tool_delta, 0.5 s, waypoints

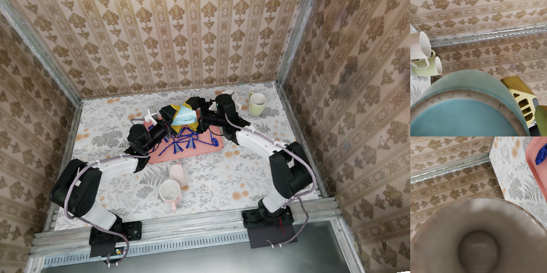R -83 710 561, -89 24 39, 13 94 -30, 81. L -116 703 549, 69 -10 71, 0 -99 -14, 93. Camera 961, -2 84 54, 100 2 0

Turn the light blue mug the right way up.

R528502480490502487459 L494488427510494506499
